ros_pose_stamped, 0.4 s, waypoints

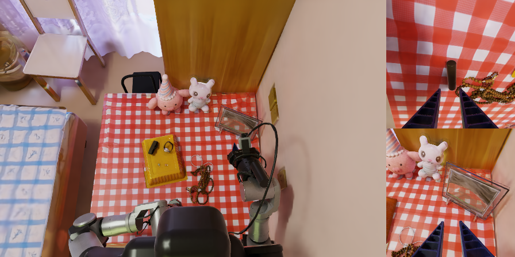R 446 -226 250, 82 11 -57, 14 -99 1, 24. L 194 14 74, 13 -21 -97, 97 22 8, 29. Camera 79 -30 1334, 38 -1 -93, -4 -100 -1
right_pose: {position: {x: 0.4459, y: -0.2257, z: 0.2501}, orientation: {x: -0.883, y: -0.066, z: -0.465, w: 0.029}}
right_gripper: {position: 0.0240}
left_pose: {position: {x: 0.1942, y: 0.0143, z: 0.0737}, orientation: {x: 0.622, y: 0.773, z: -0.043, w: 0.119}}
left_gripper: {position: 0.0287}

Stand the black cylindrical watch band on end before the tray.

right_pose: {position: {x: 0.4459, y: -0.2256, z: 0.2503}, orientation: {x: -0.883, y: -0.066, z: -0.464, w: 0.029}}
right_gripper: {position: 0.0236}
left_pose: {position: {x: 0.2059, y: 0.0057, z: 0.0221}, orientation: {x: 0.619, y: 0.775, z: -0.044, w: 0.123}}
left_gripper: {position: 0.0297}
